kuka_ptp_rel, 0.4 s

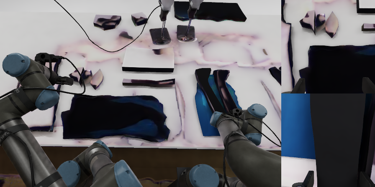R joints -113 -86 -138 -47 90 -30, 266 -567 49, 0 0 -100, 13 -99 0, 73. L joints -47 -55 -111 -85 73 41, 378 367 406, 45 -3 -89, -2 -100 2, 88. Camera -122 -23 1083, 55 1 -83, 2 -100 0

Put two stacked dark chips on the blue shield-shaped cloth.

R: PTP_REL {A1 -4.17, A2 6.15, A3 10.08, A4 -16.30, A5 -0.09, A6 -3.02}
R: GRIP(73.2)
L: PTP_REL {A1 -8.42, A2 -14.66, A3 2.63, A4 8.20, A5 3.42, A6 11.92}
